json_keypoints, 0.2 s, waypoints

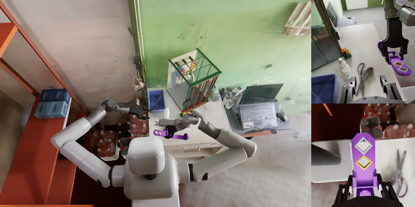R 287 -102 151, 2 54 -84, 100 -2 1, 45. L 399 12 241, -6 -91 -41, -100 7 -1, 50. Camera -133 -25 1241, 52 -1 -85, -5 -100 -1
{"right": {"points": [284.7, -166.7, 251.6, 254.9, -101.1, 150.3, 319.6, -102.1, 151.3]}, "left": {"points": [405.5, 121.5, 290.3, 363.8, 14.5, 241.0, 433.8, 10.0, 241.6]}}

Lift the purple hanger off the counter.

{"right": {"points": [287.7, -159.9, 252.1, 275.4, -86.5, 157.4, 295.4, -86.2, 157.1]}, "left": {"points": [405.3, 121.4, 290.6, 363.7, 14.4, 241.1, 433.8, 9.9, 241.7]}}
